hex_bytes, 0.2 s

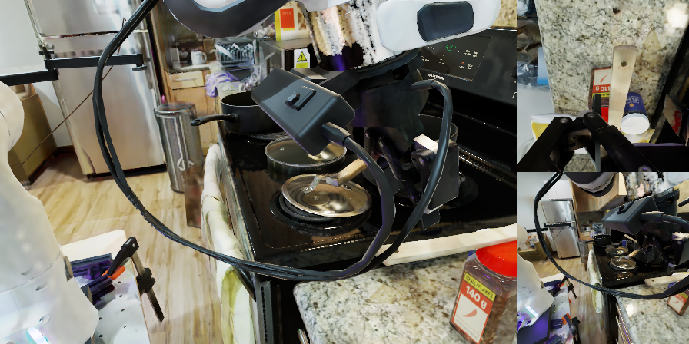R 146 197 306, 32 95 6, -24 2 97, 62. Camera 416, -3 44 90, 100 7 0

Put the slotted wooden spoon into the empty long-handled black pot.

7EF7E98447FE7EF8264C4
